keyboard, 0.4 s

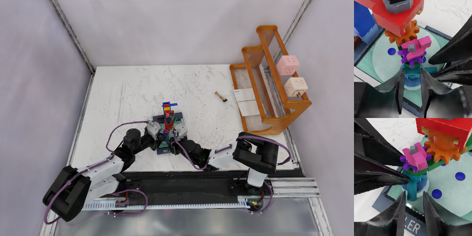R -45 884 382, -65 28 71, 75 14 64, 22. L -81 869 400, 72 32 61, 65 0 -76, 20. Camera 953, -1 87 50, 100 1 0

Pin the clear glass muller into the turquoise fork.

R> d9 r3 s10 L> d1 f1 k1 x20
